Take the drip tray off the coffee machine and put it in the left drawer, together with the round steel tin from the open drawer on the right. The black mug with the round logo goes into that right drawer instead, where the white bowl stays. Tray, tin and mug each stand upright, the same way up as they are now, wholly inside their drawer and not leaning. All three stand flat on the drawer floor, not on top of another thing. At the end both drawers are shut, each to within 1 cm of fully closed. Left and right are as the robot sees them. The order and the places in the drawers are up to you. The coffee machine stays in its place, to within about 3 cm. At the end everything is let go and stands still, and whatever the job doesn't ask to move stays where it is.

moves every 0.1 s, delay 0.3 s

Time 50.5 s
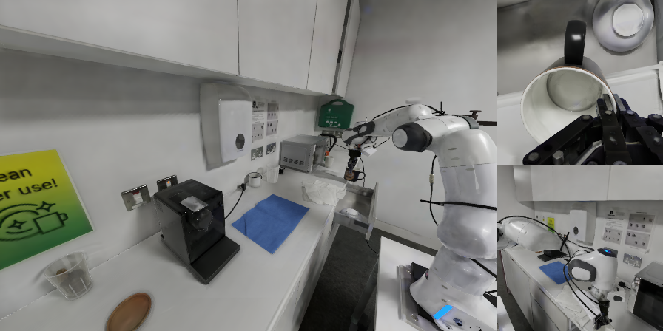C521 R686610501501600498424500436005e664521386

R505549489502492500495
R499556493502495500495
R498560497503496501495
R500562500503497501495
R501561501503498502495
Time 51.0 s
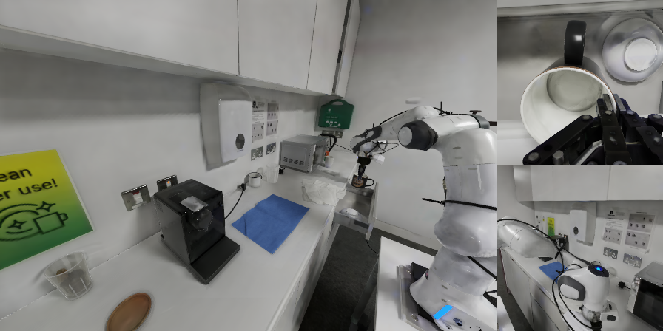C521 R697623494501600497433499426005e667520385

R502560502503499502495
R502555503503499502495
R501550503503499502495
R501539504503499502495
R501530504503499501495
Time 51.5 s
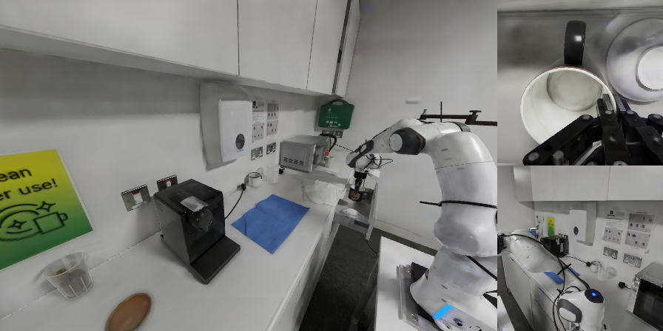C521 R697649492502600497435499424005e667527392

R502519505503499501495
R501512507503499502495
R501506507504499502495
R502503507503499502495
R502504506503499502495
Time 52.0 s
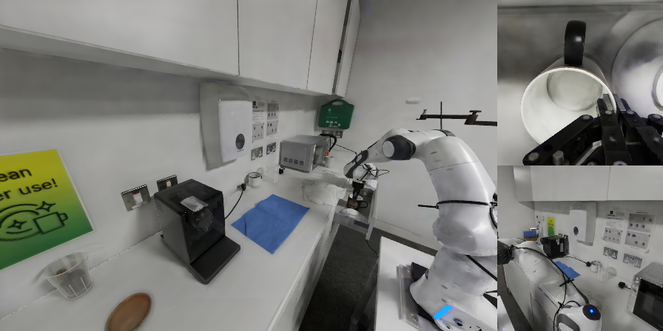C521 R697666491502600497435499424005e668535399

R501504505503499502495
R501504505502499501495
R501504505
R501504504
R501504504
R501504504
R502504503
R502504502
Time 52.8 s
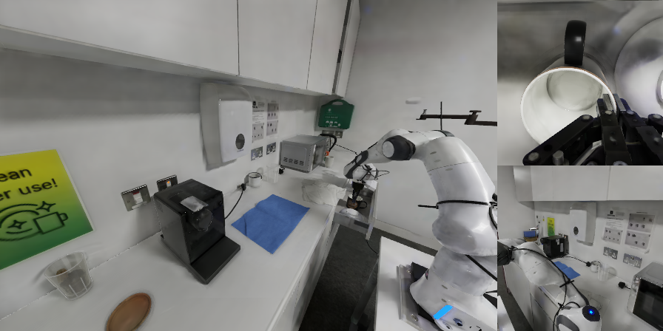C521 R697666492501600498435499424005e668535399

R502504502
R502504502501499501535
R502503501501499500535
R502502500500500500533
R501497500500500500523
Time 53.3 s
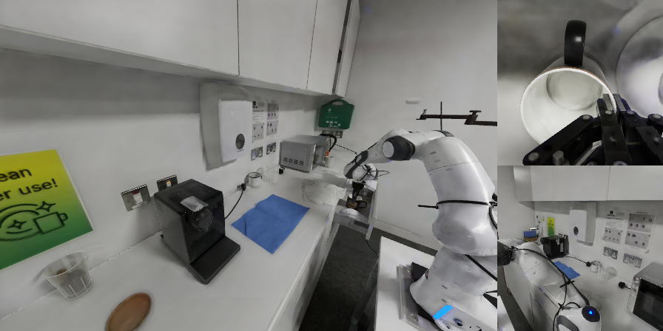C521 R697666493500600499435500424006e668536399

R500489500500500500513
R500482500
R501471498
R502461495500501501500
R505446489501501502500
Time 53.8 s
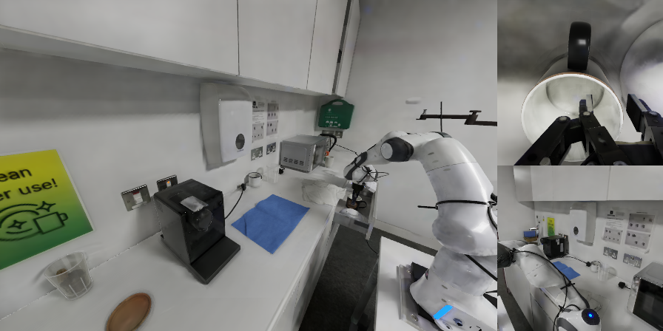C521 R697669494500600500436500423040e668537400

R508435483501500504500
R514430472501500506500
R519429463502500507500
R529442450503500509500
R535456441503500510500
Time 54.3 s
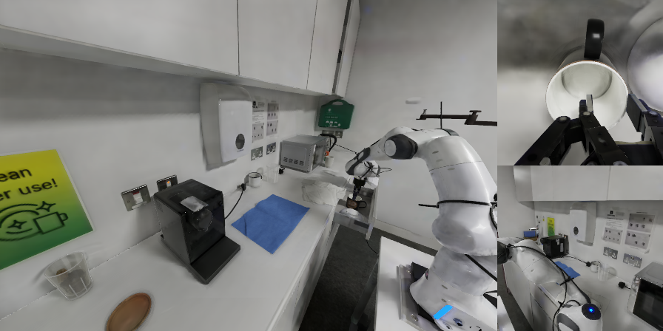C521 R700658497500600504435503424040e670533397

R542472432503500511500
R545482429504500511500
R541491433505500510500
R536497439506499509500
R521510455505499507500
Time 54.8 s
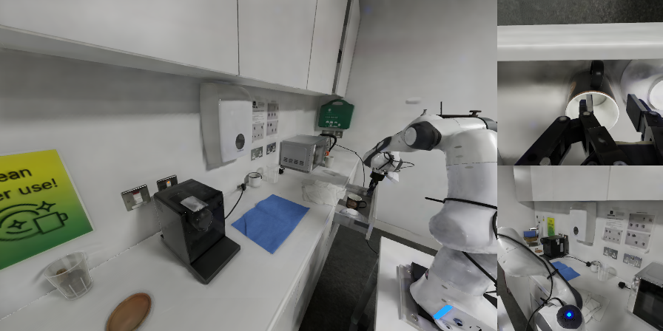C521 R719643482489599511435501424040e678521384

R508522468504499505500
R492529484502499503500
R483533495
R478525505
R476515510
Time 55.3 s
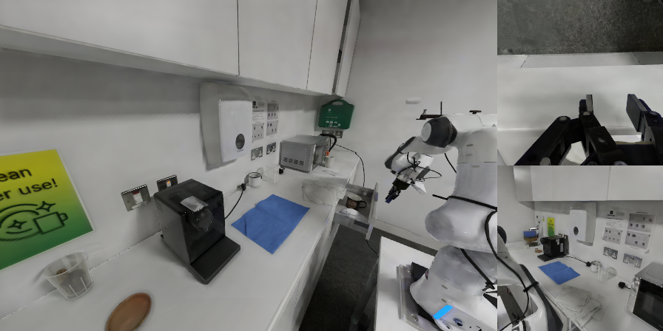C521 R733648467481597516435500424040e686518379

R478504511
R479496513
R477492516502501502500
R474492519502502503500
R466493525504502505500
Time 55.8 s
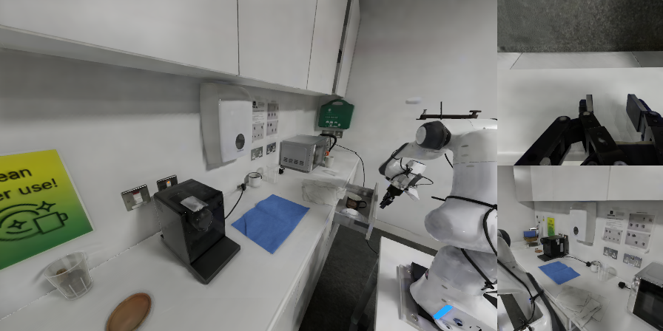C521 R727659469480597516436500423040e686522384

R457494532506501508500
R446495541508501510500
R439495547509500512500
R436495550510500513500
R436495549510499513500
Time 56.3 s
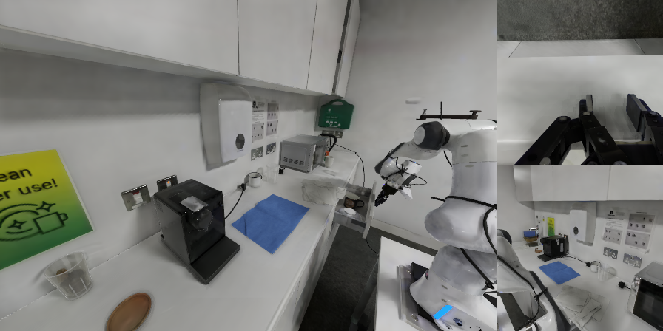C521 R719658475477595521435500424040e686523385

R439495547509499513500
R442495545509499512500
R449495539508499511500
R454495535507499509500
R463494527505499506500
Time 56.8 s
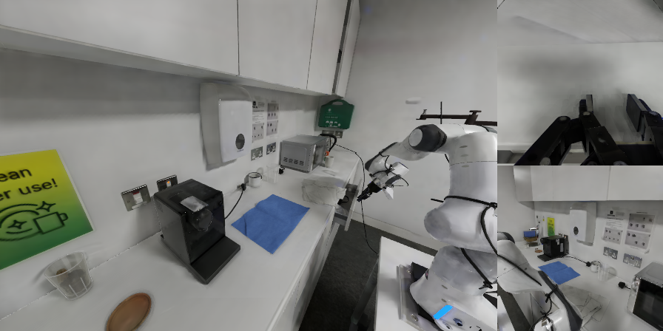C521 R700659492464588532435501424040e686527390

R470494522503499504500
R476493517502499502500
R479493515
R482493512
R482493511
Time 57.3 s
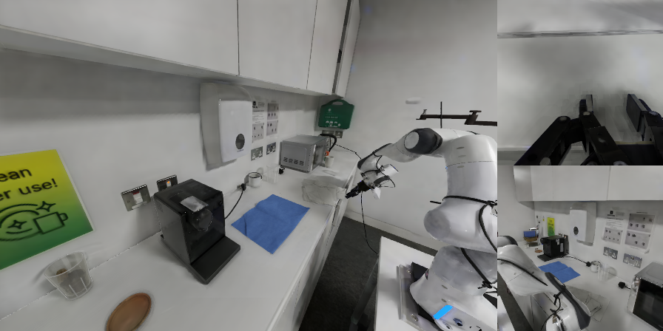C521 R687659502456582538435500424040e686532394

R484492509
R485492508
R486492507
R487492506
R487492505
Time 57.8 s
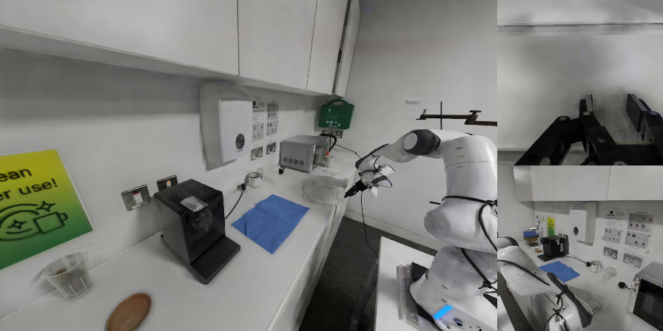C521 R685659505456581538435501424040e686533395

R487492505
R488492505
R490492504
R492493502
R493494501
R493494501
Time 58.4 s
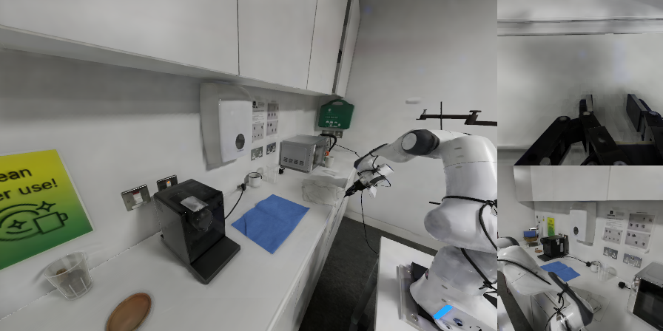C521 R683659506456581539435501424040e685533395

R501497497499500501540
R508501493499500501540
R508501492499500501540
R508501491499499501536
R511497487499499501526
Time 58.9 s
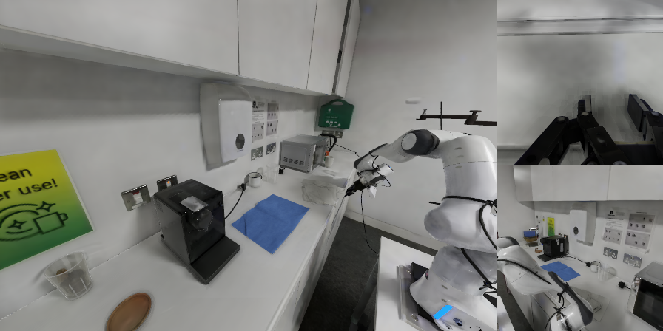C521 R683659506456581539435501424048e685533395

R514493483499499501516
R520484473499499501507
R524475464
R526468455
R526463448499497501500
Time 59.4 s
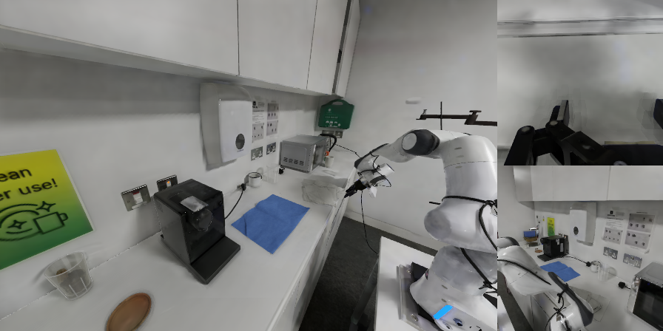C521 R685659506457581539434501425088e685533394

R521466450499497501500
R516471453499496501500
R509480461499496501500
R504488468498496501500
R502493473498496501500
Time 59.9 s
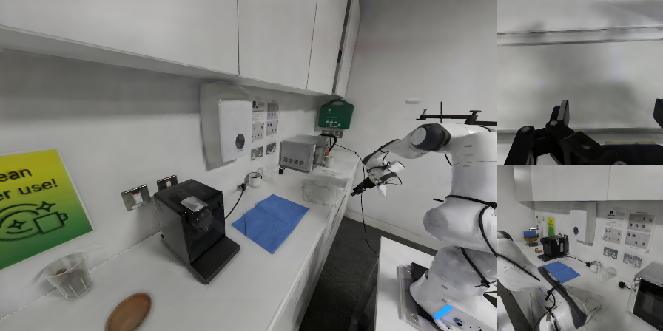C521 R694650499457581541433501426088e687526388

R501495476498496500500
R502496478499496500500
R502495478499496500500
R502495479499496500500
R503494482499497500500
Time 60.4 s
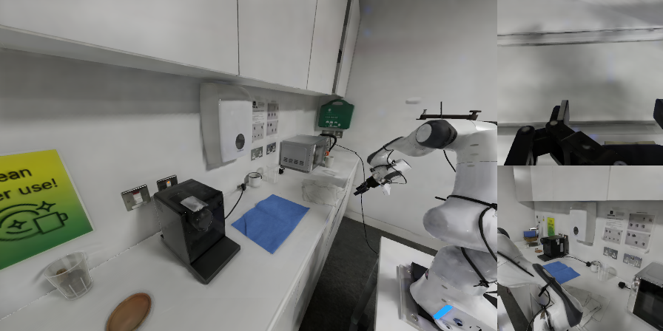C521 R695647495457581540433501426088e687523384

R503495487
R502497492
R500500497
hold
R499503502
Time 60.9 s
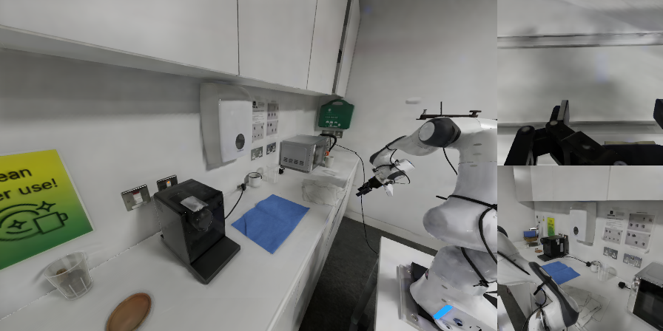C521 R696646490455581539435500424088e686521382

R500502503
R500502503
R500502503
R500502504
R500502504
R500502504
R500502504
R500502504
R500502504
R500501503
R500501502
hold
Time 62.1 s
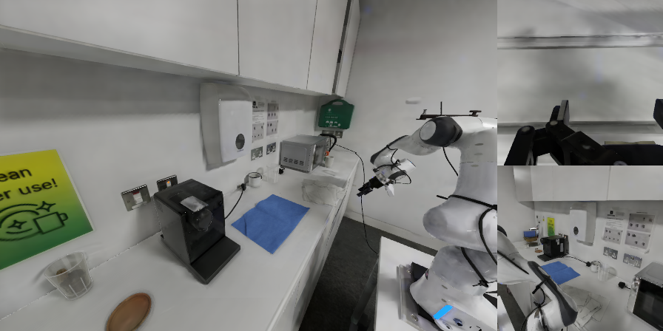C521 R695646489455581538435500424088e686520381

hold
hold
hold
hold
hold
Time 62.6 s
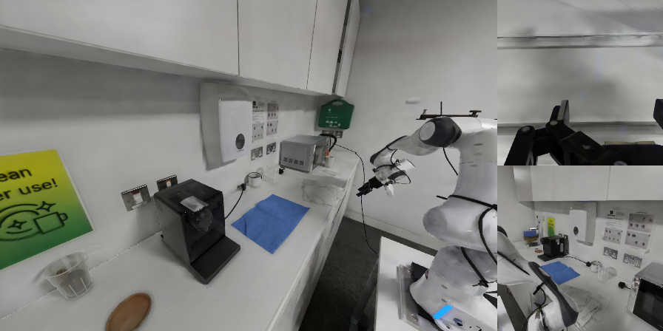C521 R695646490455581538436500424088e686520382

hold
hold
hold
hold
hold
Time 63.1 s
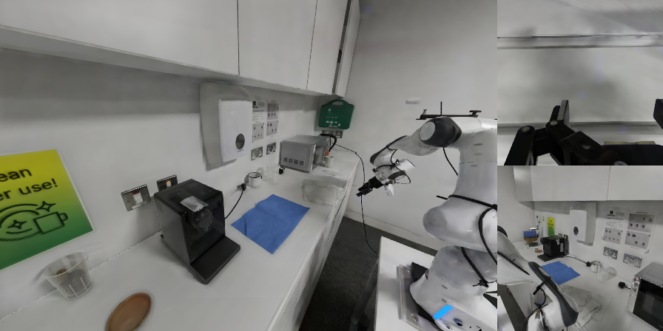C521 R695646490455581538436500424088e686520382

hold
hold
hold
hold
hold
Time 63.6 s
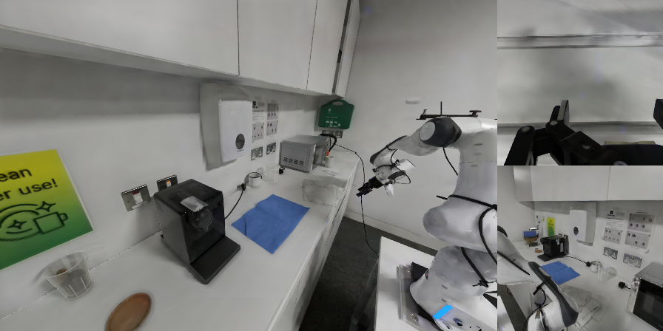C521 R695646490455581538436500424088e686520382

done
